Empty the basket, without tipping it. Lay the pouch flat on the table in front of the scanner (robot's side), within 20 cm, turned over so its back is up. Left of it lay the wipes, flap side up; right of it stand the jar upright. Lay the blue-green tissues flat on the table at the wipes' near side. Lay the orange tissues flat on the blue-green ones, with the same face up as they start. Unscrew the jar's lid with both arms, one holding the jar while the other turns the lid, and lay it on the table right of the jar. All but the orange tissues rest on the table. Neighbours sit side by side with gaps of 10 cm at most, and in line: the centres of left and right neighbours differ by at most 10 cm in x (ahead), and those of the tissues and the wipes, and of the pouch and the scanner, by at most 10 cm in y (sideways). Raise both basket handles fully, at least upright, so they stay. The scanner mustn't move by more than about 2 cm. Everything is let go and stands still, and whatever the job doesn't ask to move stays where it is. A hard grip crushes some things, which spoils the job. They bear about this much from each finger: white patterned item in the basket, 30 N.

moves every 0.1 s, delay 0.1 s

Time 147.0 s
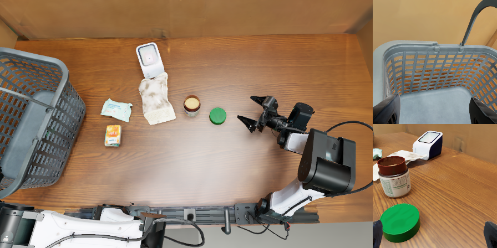C574 R557706324419518556557502582092 L374636251425534557541456580055

L485523468551504462500
L489524474549504464500
L493522479548504466500
L497520488541505471500
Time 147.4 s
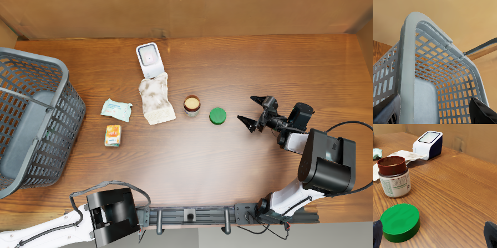C574 R557706324419518556557502582092 L366647239435532568513416552055

L498518493534504476500
L500511498523504484500
L501507498515502490500
L502501500509502495500
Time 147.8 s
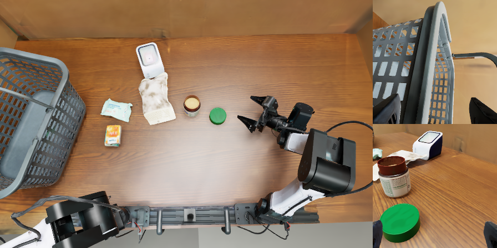C574 R557706324419518556557502582092 L364655235443524579489403522055

L503498501505501498500
L502497501503501500500
L502497500
L502497500
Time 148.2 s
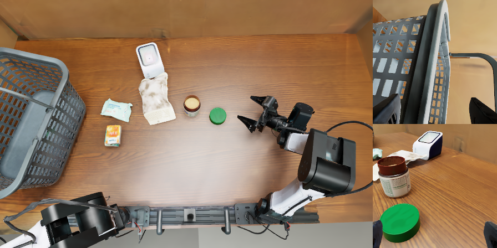C574 R557706324419518556557502582092 L364656235444523580486403518055

L502497500
L502497500
L501498500
hold
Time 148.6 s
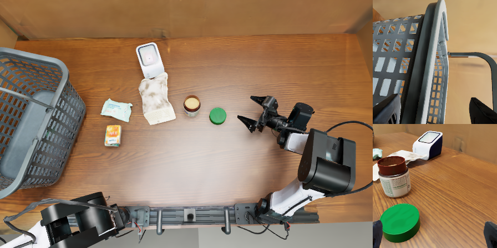C574 R557706324419518556557502582092 L364655235445521580487402517055

hold
hold
L501501504501499497500
L502502507502499495500
L503503514502499495500
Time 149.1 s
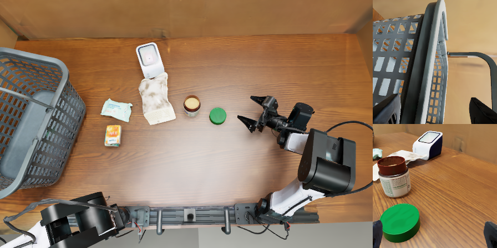C574 R557706324419518556557502582092 L364656235445521581486402516055

L504501520500499497500
L505500524500500498500
L504501523499499498500
L503502518499499498500
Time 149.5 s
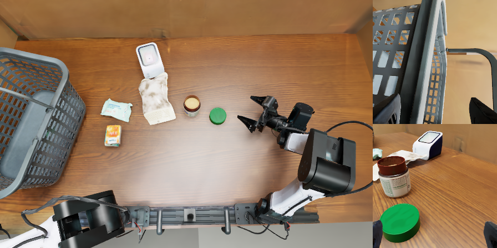C574 R557706324419518556557502582092 L365656241446520582487402515055

L502501513498499499500
L500498507
L501494507
L501487507
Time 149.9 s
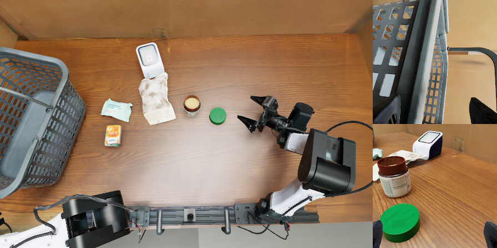C574 R557706324419518556557502582092 L366656243446521581486402516055

L502480507
L502476507499501503500
L501473507498502505500
L502476507499502505500
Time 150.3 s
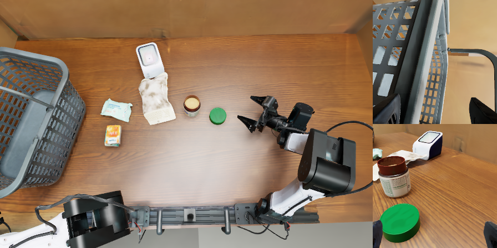C574 R557706324419518556557502582092 L366655244445522581483403515055

L502480507499502505500
L502482506499502505500
L502482506499502505500
L502482506498502505500
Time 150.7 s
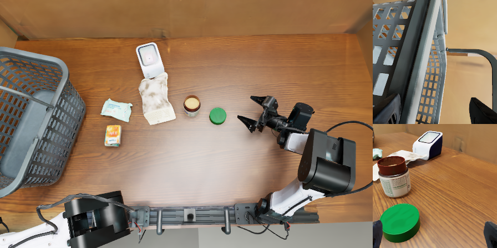C574 R557706324419518556557502582092 L366654244445522581483403515055

L502482506498502505500
L502486505499501504500
L502492503
L500497501
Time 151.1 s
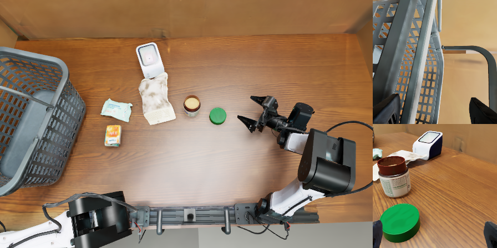C574 R557706324419518556557502582092 L366650245446521581486402516055

hold
hold
hold
L498491498
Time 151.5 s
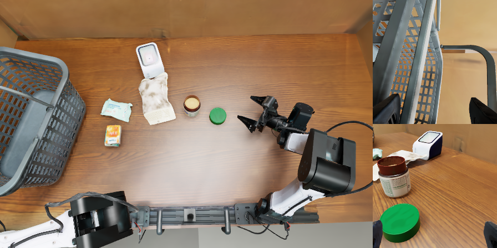C574 R557706324419518556557502582092 L366650246446521582486402516055

L498483497
L498471502500498499500
L499466507500497497500
L500463514501496495500
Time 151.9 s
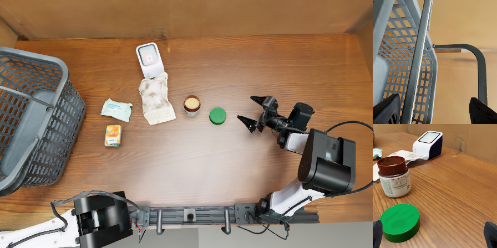C574 R557706324419518556557502582092 L366642247446520582489402517055

L500462518500495495500
L501464523500494495500
L502465526500493495500
L502471529500492495500
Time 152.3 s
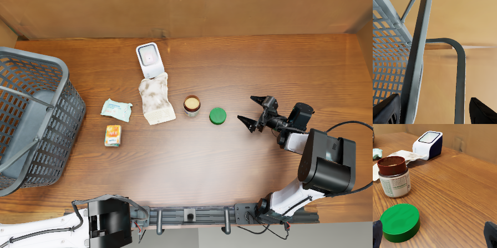C574 R557706324419518556557502582092 L368626255447520582489402517055

L501475531500491495500
L501481534499490496500
L500486536499490496500
L500493536499490496500
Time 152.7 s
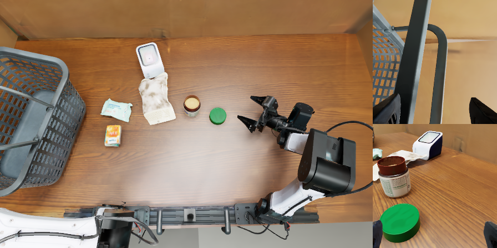C574 R557706324419518556557502582092 L373614273448520583489402517055

L499498536499491497500
L496504531499492497500
L494507527498493498500
L490510519498494497500
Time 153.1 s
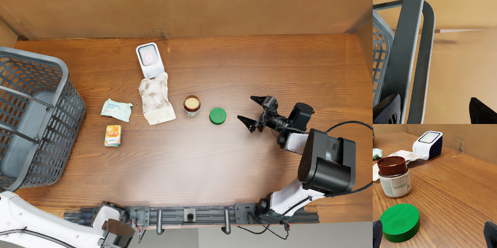C574 R557706324419518556557502582092 L379611287449519584490402516055

L489511513498495497500
L488511506498495498500
L488511503497495498500
L487512501497496498500
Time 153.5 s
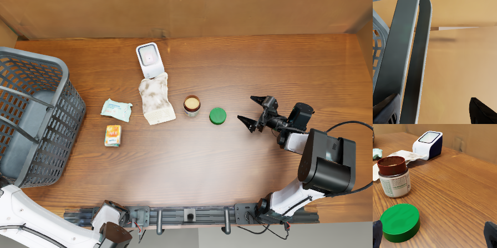C574 R557706324419518556557502582092 L380611290449519584490402516055

L487512500497496497500
L487511500497496498500
L487511500497496498500
L489511499497496498500
